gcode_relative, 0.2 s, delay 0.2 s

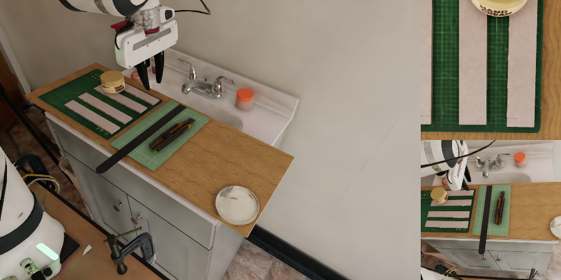R 471 55 97, 0 -3 -100, 100 -2 1, 41. Camera -36 -420 533, 63 34 -70, 53 -85 7

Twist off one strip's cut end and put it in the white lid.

G91 G1 X-0.5 Y0.7 Z-8.5 A0.0 B0.0 C0.0 S40.2
